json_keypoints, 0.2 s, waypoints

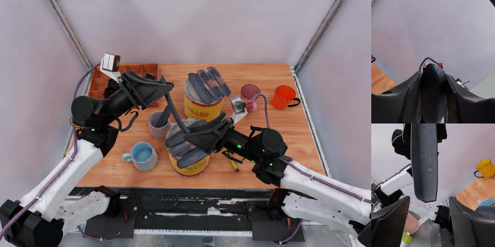R 149 12 348, 35 89 28, 71 -6 -70, 57. L 234 71 444, 40 -82 41, -72 0 70, 36. Camera -118 12 854, 51 2 -86, 2 -100 -2
{"right": {"points": [107.0, -94.7, 314.4, 122.1, 14.4, 375.5, 176.7, 10.0, 321.4]}, "left": {"points": [186.2, 169.4, 394.7, 214.5, 71.0, 463.3, 254.5, 71.2, 424.3]}}

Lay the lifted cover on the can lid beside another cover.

{"right": {"points": [115.3, -79.0, 329.3, 130.4, 29.1, 392.8, 188.0, 23.7, 340.1]}, "left": {"points": [184.7, 169.2, 394.6, 227.1, 71.1, 450.1, 241.3, 71.3, 436.1]}}
